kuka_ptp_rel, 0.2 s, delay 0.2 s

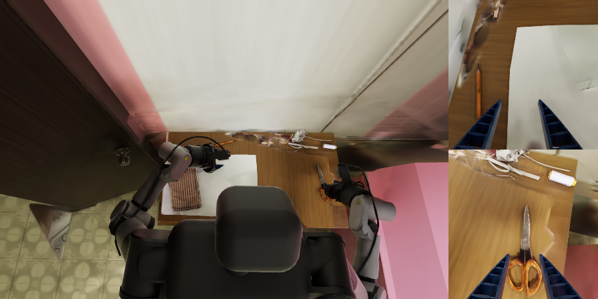R joints 19 -34 -26 -116 126 -71 63, 286 -408 79, 48 13 -87, 26 -96 0, 41. L joints -25 30 -26 -93 -120 -64 -32, 390 59 54, 21 -59 -78, -98 -15 -16, 49. Camera 41 23 1220, 32 2 -95, 2 -100 -1

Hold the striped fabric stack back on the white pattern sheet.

R: GRIP(42.1)
L: PTP_REL {A1 2.18, A2 0.42, A3 -0.09, A4 -0.94, A5 1.99, A6 0.22, A7 2.02}
L: GRIP(50.4)
